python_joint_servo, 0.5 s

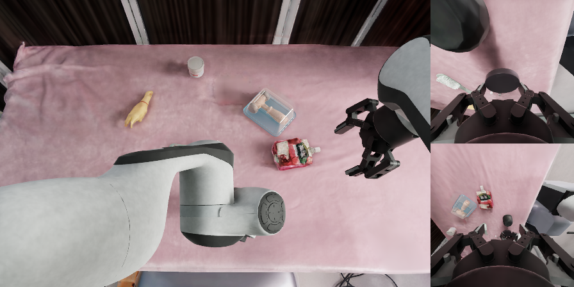R joints -52 -10 35 -133 28 111 10, 448 -300 267, -5 39 -92, -100 -5 3, 85. L joints -4 22 -37 -136 58 128 -17, 388 21 59, 22 45 -86, -91 42 -1, 79. Camera 224 -40 862, 39 1 -92, -3 -100 -2
right.servo_j([-0.912, -0.171, 0.602, -2.316, 0.496, 1.945, 0.180])
right.gripper.move(0.085)
left.servo_j([-0.062, 0.379, -0.646, -2.379, 1.016, 2.229, -0.298])
left.gripper.move(0.079)

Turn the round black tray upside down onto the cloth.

right.servo_j([-0.929, -0.235, 0.600, -2.363, 0.424, 2.034, 0.213])
left.servo_j([-0.112, 0.501, -0.601, -2.304, 1.073, 2.207, -0.350])
left.gripper.move(0.039)
